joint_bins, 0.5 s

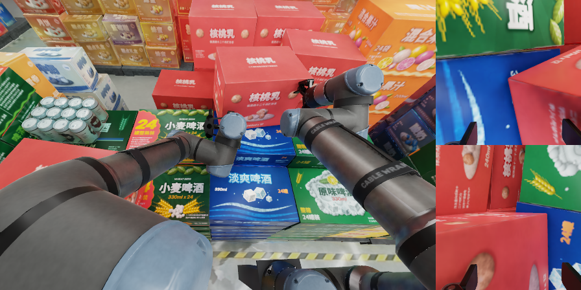R joints -90 -94 -112 -28 93 86, 623 -373 1179, 60 5 -80, -80 -7 -60, 87. L joints -113 -110 -112 -12 100 -104, 585 -93 1061, 60 -6 -80, 79 -9 61, 87. Camera 90 -10 1671, 56 -4 -83, -4 -100 2

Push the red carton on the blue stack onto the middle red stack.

128 128 128 128 128 128 255 131 128 129 127 124 131 254
